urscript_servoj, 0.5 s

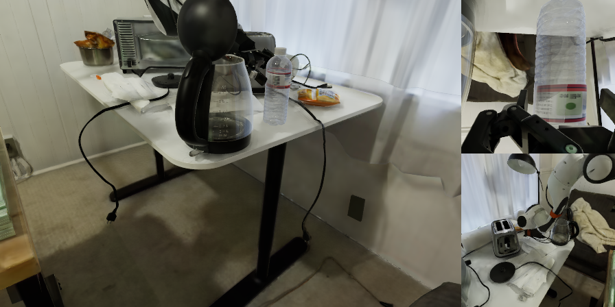R joints 13 40 -14 -106 -72 121 140, 639 -186 112, 13 -89 -44, 99 14 0, 84. Camera 117 -645 273, 57 67 -47, 77 -63 3
servoj([0.2326, 0.6916, -0.2427, -1.8465, -1.2564, 2.1194, 2.4462])
rq_move(11)

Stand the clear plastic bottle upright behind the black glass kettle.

servoj([0.3298, 0.5464, -0.1947, -1.9040, -1.1736, 1.9744, 2.3904])
rq_move(10)
